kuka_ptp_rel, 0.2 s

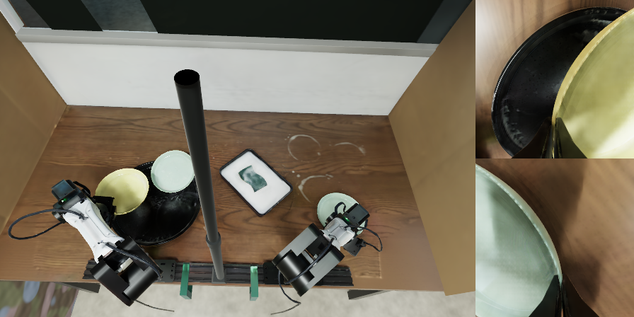R joints -51 67 24 -28 -6 76, 146 -405 24, 27 -19 -95, -77 55 -33, 3. L joints 49 60 47 -66 16 -38, 155 361 133, 32 -3 -95, 94 -6 33, 3. Camera -168 -39 987, 55 -1 -84, 2 -100 3

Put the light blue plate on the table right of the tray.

R: PTP_REL {A1 -0.32, A2 0.21, A3 0.10, A4 0.27, A5 -0.65, A6 -0.30}
R: GRIP(0.0)
L: GRIP(0.0)
